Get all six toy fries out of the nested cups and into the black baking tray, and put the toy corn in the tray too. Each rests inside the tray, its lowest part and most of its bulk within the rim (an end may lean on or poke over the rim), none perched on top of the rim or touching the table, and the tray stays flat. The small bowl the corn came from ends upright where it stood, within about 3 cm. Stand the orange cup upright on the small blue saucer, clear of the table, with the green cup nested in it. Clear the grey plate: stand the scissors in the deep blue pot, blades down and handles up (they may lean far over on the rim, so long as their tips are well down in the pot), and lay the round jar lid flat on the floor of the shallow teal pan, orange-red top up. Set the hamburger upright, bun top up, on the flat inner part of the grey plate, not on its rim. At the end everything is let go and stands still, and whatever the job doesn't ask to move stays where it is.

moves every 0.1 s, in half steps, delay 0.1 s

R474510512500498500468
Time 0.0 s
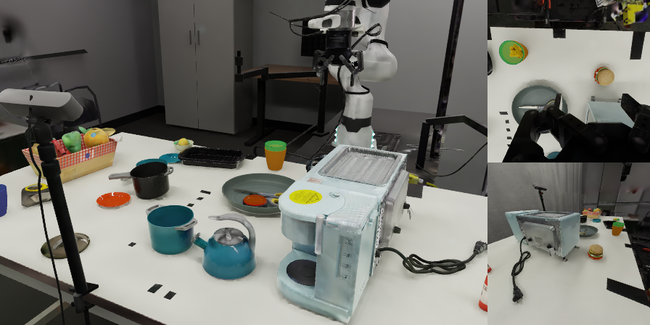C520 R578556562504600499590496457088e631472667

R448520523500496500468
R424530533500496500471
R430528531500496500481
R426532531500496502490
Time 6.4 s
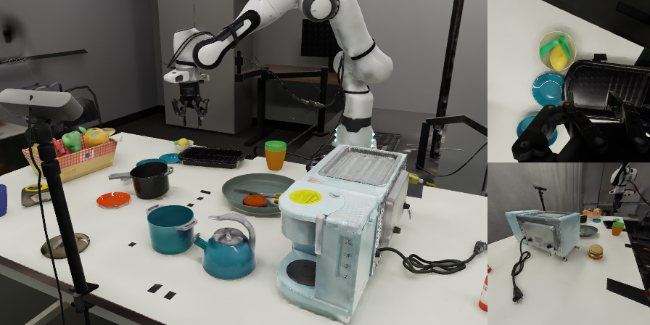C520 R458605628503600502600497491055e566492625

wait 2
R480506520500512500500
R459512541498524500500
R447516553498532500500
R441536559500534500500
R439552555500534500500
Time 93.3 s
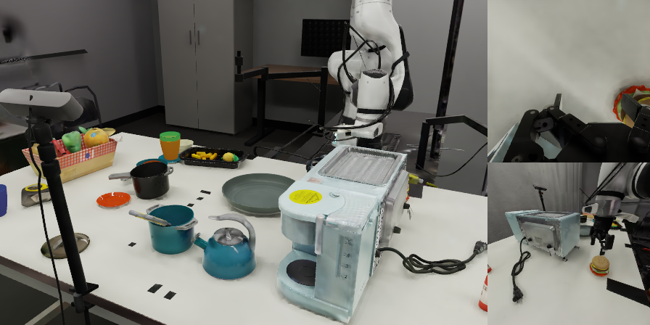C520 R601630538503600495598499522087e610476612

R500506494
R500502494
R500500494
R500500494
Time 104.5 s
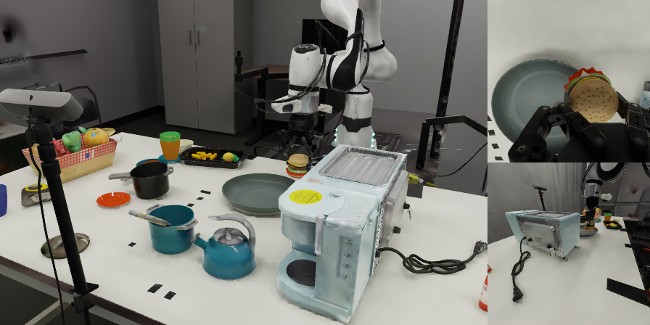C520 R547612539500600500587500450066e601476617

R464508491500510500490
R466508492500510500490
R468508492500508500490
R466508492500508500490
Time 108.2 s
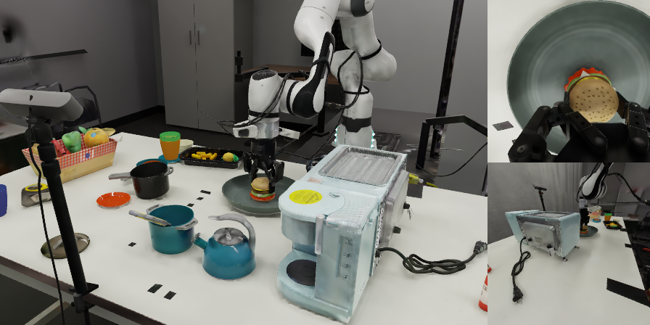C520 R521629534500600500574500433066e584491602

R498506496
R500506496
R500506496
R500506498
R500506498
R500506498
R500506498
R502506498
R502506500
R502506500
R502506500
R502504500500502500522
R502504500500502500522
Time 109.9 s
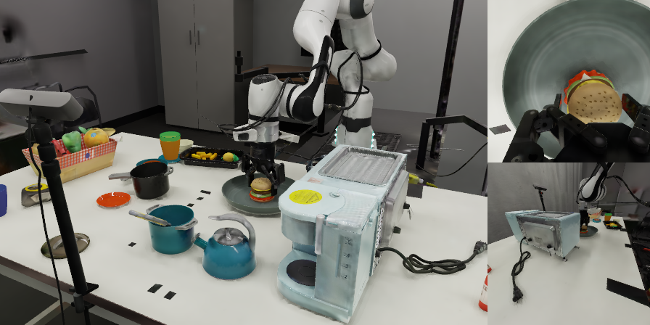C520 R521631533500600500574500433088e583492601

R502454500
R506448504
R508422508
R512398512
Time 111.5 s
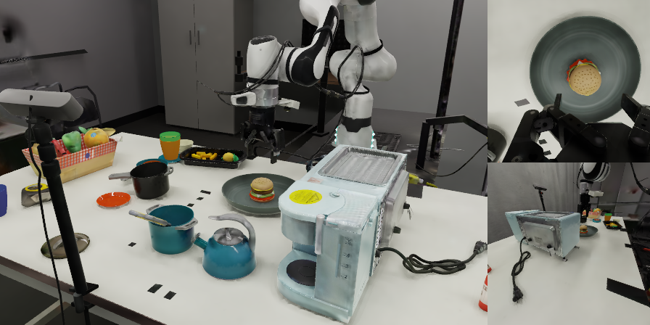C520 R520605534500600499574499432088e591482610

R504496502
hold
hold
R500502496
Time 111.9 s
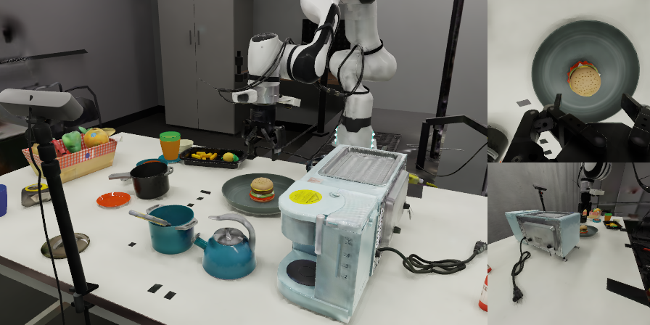C520 R521604535500600500574499433088e591481611

R498502496
R496502496
R496502498
R496502498
R496502496
R498502496
R498502496
R498502496
R496502496
R496502496
R496502496
R496502496
R496502496
R496502496
R496502496
R496502498
hold
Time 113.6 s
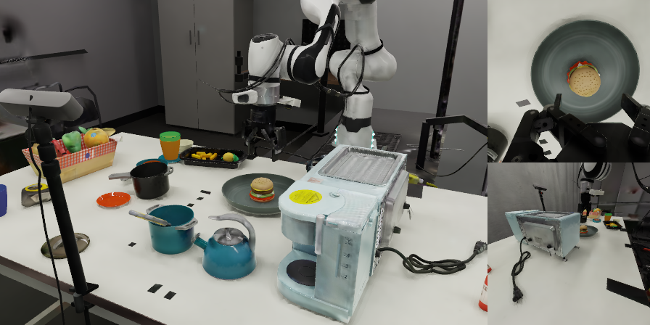C520 R521604534500600500574500432088e591482611

done
